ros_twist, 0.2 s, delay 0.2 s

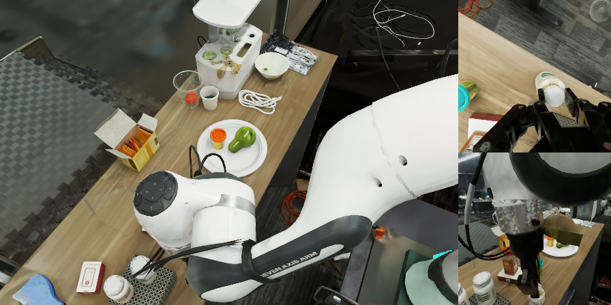R 526 251 107, -11 -7 -99, -52 86 0, 27. Camera 372 400 851, 27 -48 -83, -87 -49 0

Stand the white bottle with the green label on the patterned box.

twist: {linear: {x: 0.128, y: 0.225, z: 0.060}, angular: {x: 0.00, y: 0.00, z: 0.00}}
gripper: {position: 0.000}
